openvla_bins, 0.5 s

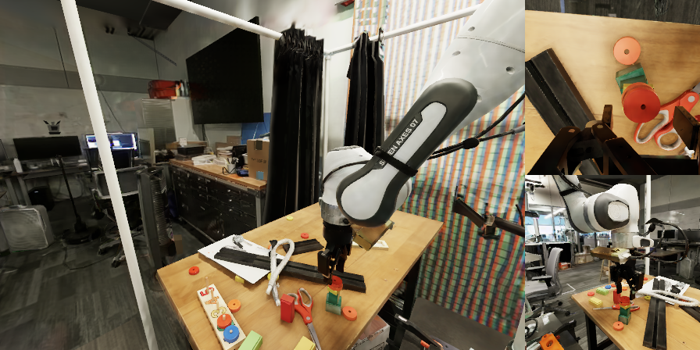R 194 270 574, 3 97 24, -73 18 -66, 57. Camera 511, -3 -97 -24

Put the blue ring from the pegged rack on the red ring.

82 119 112 128 128 128 177
